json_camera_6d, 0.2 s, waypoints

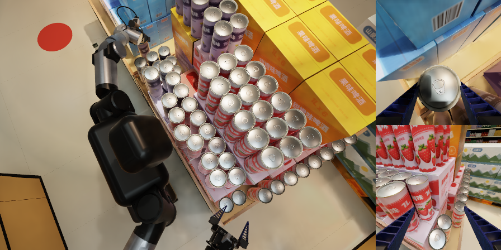R 202 377 846, 56 -69 46, 81 56 -17, 103. L -313 -576 1377, 2 -33 94, 100 4 -1, 78. Camera 1145, 0 -28 -96
{"right": {"position": [0.202, 0.377, 0.846], "rotation": [0.139, -0.465, -0.874, 0.814, 0.557, -0.166], "gripper": 0.103}, "left": {"position": [-0.313, -0.576, 1.377], "rotation": [0.033, -0.944, -0.328, 0.999, 0.039, -0.011], "gripper": 0.078}}

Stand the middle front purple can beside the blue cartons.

{"right": {"position": [0.202, 0.377, 0.846], "rotation": [0.139, -0.465, -0.874, 0.814, 0.557, -0.166], "gripper": 0.103}, "left": {"position": [-0.313, -0.577, 1.377], "rotation": [0.032, -0.944, -0.329, 0.999, 0.038, -0.011], "gripper": 0.069}}
